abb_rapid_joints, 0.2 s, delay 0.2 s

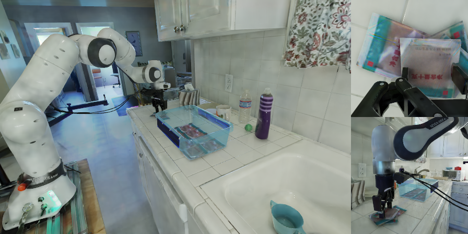R joints 13 41 17 -85 -16 122 25, 633 307 19, -2 -6 -100, -20 98 -6, 65. Camera 156 -695 438, 47 79 -38, 84 -53 -7
MoveAbsJ [13.3,41.2,16.8,-85.3,-16.1,122.2,24.6], vmax, fine, tool0;
g_MoveTo 64.5;

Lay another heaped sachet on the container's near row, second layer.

MoveAbsJ [12.9,40.4,17.2,-85.9,-15.5,122.0,24.3], vmax, fine, tool0;
g_MoveTo 56.0;
